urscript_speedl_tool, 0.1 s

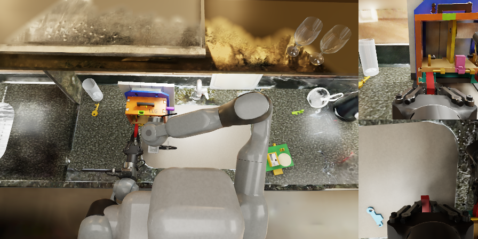R -80 1134 332, 0 96 29, -100 -1 5, 16. L -191 1131 333, 4 25 97, 100 0 -4, 16. Camera 1217, 1 94 33, 100 -1 0

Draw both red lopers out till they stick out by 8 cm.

speedl(in_tool([0.016, 0.000, -0.005, 0.00, 0.00, 0.00]), a=5) # right
rq_move(254) # right
speedl(in_tool([-0.001, -0.002, -0.015, 0.00, 0.00, 0.00]), a=5) # left
rq_move(255) # left
